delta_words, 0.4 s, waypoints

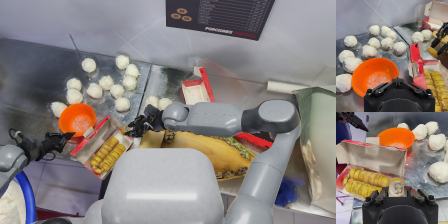R -185 1157 464, -68 72 11, 26 11 96, 36. L -391 1107 431, 46 64 61, 80 0 -60, 0. Camera 1253, -1 90 43, 100 1 0

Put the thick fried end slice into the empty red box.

R right 11 up 67 away 10 tipaway 1 close 2 L right 0
